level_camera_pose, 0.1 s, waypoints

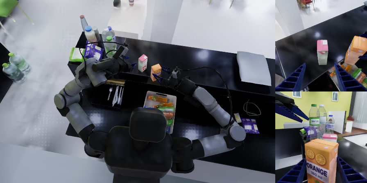R 130 835 573, -83 -5 55, 55 -4 83, 60. L -20 770 598, 60 47 64, 73 1 -69, 60. Camera 1352, 2 89 46, 100 -2 0
R532709393417495555555496583060 L495693399560547564573501431060

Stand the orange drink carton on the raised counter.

R534706399417492555556497583046 L495693399560548565573500432060
